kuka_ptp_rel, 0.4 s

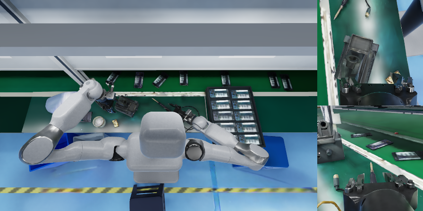R joints -129 10 61 140 55 -5 -4, 335 -90 74, 56 72 -42, 79 -62 0, 45. L joints 56 41 -31 -122 -54 13 70, 293 271 183, -2 -17 -98, -99 13 -1, 74. Camera -36 -21 1188, 32 0 -95, -1 -100 0

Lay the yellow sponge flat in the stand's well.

L: PTP_REL {A1 -7.03, A2 0.47, A3 8.45, A4 -2.34, A5 -1.53, A6 0.76, A7 -1.30}
L: GRIP(74.0)
